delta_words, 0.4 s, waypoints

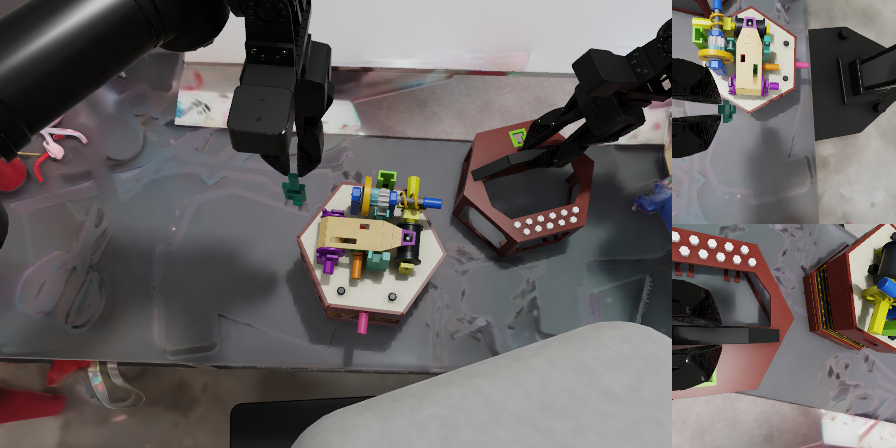R 299 792 372, -49 87 -12, -25 0 97, 18. L -49 607 268, -2 96 -26, -99 1 11, 9. Camera 914, 0 95 31, 100 0 0

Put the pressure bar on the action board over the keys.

R close 18 L right 96 down 4 near 7 tipaway 0 close 9
